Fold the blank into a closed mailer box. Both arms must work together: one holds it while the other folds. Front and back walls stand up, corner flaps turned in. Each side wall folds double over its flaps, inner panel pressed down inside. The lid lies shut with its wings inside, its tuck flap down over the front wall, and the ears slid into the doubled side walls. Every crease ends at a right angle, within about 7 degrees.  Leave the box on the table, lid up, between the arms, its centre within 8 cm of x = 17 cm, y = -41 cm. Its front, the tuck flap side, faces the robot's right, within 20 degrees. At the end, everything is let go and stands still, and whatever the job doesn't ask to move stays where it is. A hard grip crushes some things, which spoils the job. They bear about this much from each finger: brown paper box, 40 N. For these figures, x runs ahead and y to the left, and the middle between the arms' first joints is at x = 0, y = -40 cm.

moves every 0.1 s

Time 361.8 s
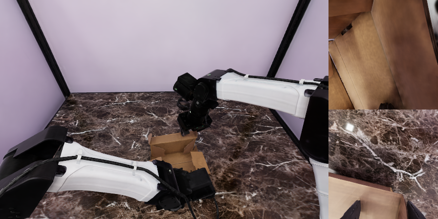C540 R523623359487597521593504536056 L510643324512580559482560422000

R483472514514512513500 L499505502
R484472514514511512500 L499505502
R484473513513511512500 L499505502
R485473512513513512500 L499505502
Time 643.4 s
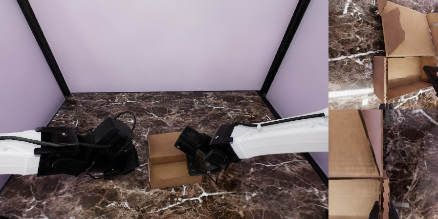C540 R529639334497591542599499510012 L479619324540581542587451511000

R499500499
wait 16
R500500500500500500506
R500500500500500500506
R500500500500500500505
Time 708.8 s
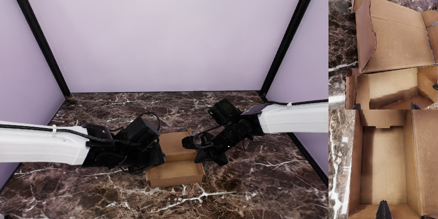C540 R526630332439579494492502600000 L493626332538582542588454510053

L479520494500499531500
L479521495499500530500
L478521495499500529500
L480515495500501523500
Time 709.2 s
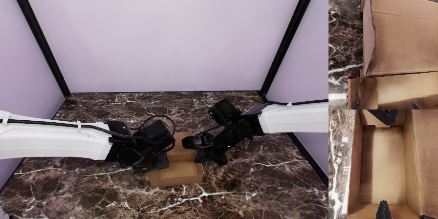C540 R526630332439579494492502600000 L493631332521589541596472511053

L479513494501501519500
L478513493501501517500
L479513494500501516500
L483514495500501515500
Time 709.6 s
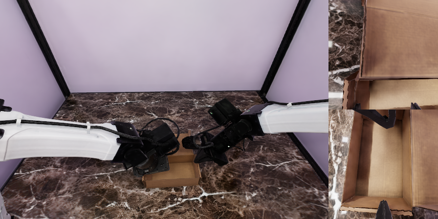C540 R526630332439579494492502600000 L491634331514591540597480511053

L485512495501501513500
L487509496502501512500
L487505496502501511500
L487503496502501510500
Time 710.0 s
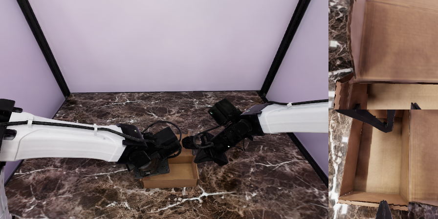C540 R526630332439579494492502600000 L491636331510591539598484511053

L487501497502501509500
L487501497502501508500
L488501497502501508500
L489501497501501507500
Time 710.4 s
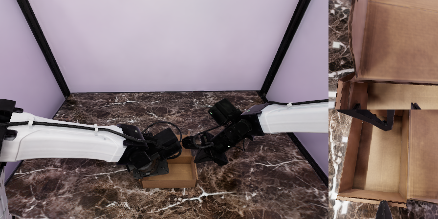C540 R526630332439579494492502600000 L489636331507591540599487511053

L491501497501501506500
L494500498500501504500
L497500500
hold
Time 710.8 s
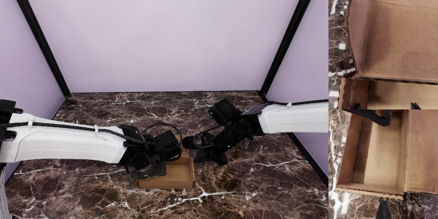C540 R526630332439579494492502600000 L487636330503591541599492510053

hold
L502500501
L502500501
L502500501
hold
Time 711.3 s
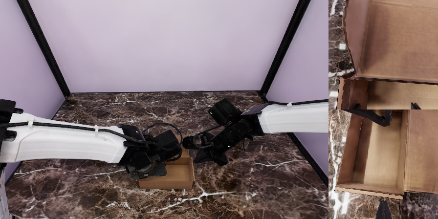C540 R526630332439579494492502600000 L487636330503591541599492509054

hold
L501493500500502499500
L501487499500505500500
L501480499500508500500
L501475498500509500500
L498470497500507500500
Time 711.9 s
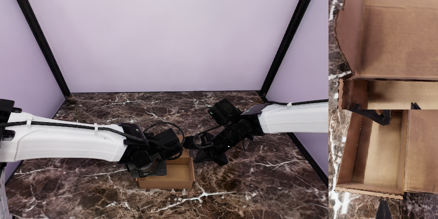C540 R526630332439579494492502600000 L488634331503591541600495503054

L495466494500505500500
L485469494
L475476495
L472487495
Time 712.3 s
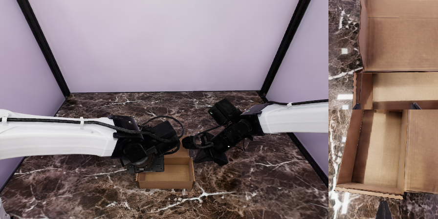C540 R526630332439579494492502600000 L485627330505591542600495500054

L471499494
L480508495
L489512497
L497512498
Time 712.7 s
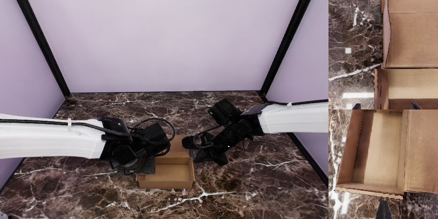C540 R526630332439579494492502600000 L479629329503591541600497500054

L499513499499500497500
L499514499499500497500
L498515499
L498515499
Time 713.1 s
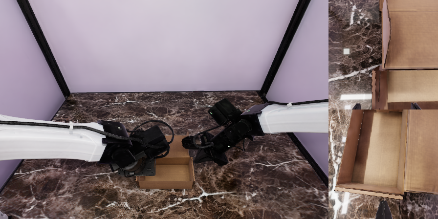C540 R526630332439579494492502600000 L480631329504591542600496499054

L498516499
L498517498
L497519498
L496516498
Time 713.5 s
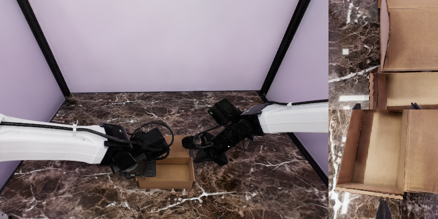C540 R526630332439579494492502600000 L480633329505591542600495499054

L496513498
L496510498
L496509497
L495509497
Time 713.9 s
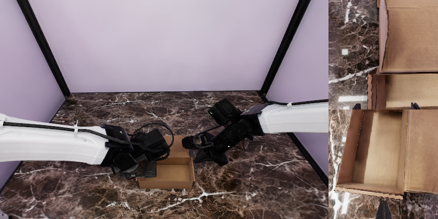C540 R526630332439579494492502600000 L480634329505591542600495499054

L495510497
L495508497
L499504498
hold
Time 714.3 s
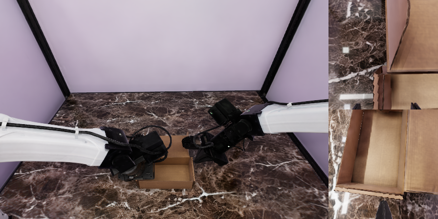C540 R526630332439579494492502600000 L479636329504591540600495500054

hold
hold
hold
hold
L500500501500500502495
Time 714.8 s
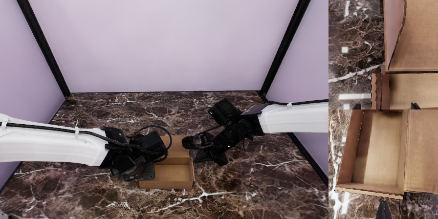C540 R526630332439579494492502600000 L479636329505592540600495499053

L500501502500499504495
L500503503500499506490
L501503503500499507490
L502499503501500505490
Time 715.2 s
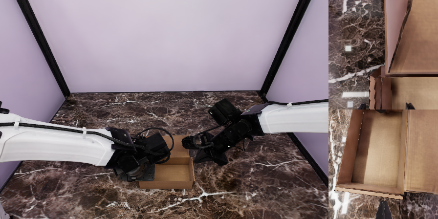C540 R526630332439579494492502600000 L479639329501593538600499500041

L501497503502500504490
L501496503503499502490
L502496504503499502490
L502496504503499502490
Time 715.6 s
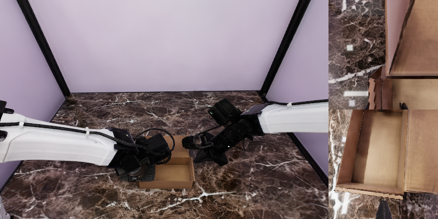C540 R526630332439579494492502600000 L479640329500593537600500500027

L502495504503499502490
L502494504503499501492
L502493504503499501495
L502494503503499501500
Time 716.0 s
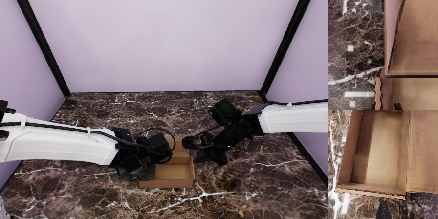C540 R526630332439579494492502600000 L479639329499592539600501500017

L501496502
hold
hold
hold
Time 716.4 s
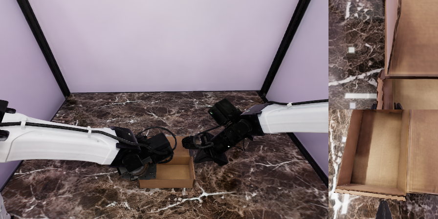C540 R526630332439579494492502600000 L479638330498592540600502500017

hold
hold
hold
hold
